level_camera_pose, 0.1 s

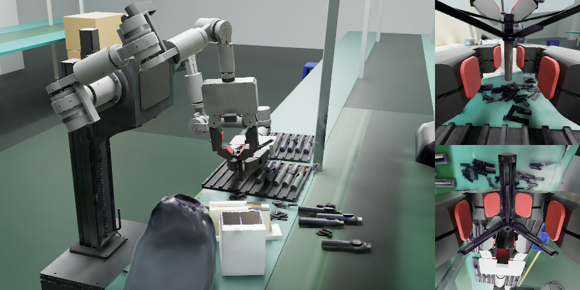R 66 657 1667, 10 99 11, -98 8 18, 3. L 84 712 1734, -27 0 -96, -95 12 27, 38. Camera 852, 0 34 94, 100 0 0
R517664667510599511402508518003 L521678683473500404405512527038

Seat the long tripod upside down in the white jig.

R517664667510599511402508518000 L521678683473500404405512527035
